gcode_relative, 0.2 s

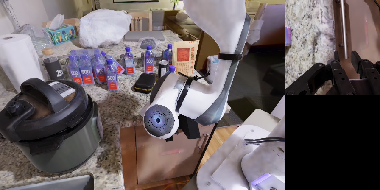R 345 69 12, 33 -59 -74, -65 43 -63, 27. Camera 68 444 522, 61 -50 -62, -63 -78 0

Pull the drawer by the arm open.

G91 G1 X-2.2 Y-0.8 Z-5.7 A-0.5 B0.4 C1.1 S27.4
